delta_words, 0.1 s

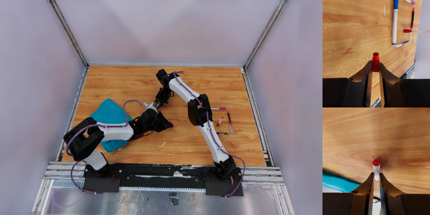R -41 951 567, -34 94 -5, 86 29 -43, 8. L 36 892 415, 67 54 51, 63 -78 -1, 11. Camera 970, -1 86 51, 100 1 0

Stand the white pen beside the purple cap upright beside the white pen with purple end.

R right 5 up 7 near 8 tipnear 2 tipright 1 close 8 L right 0 close 11
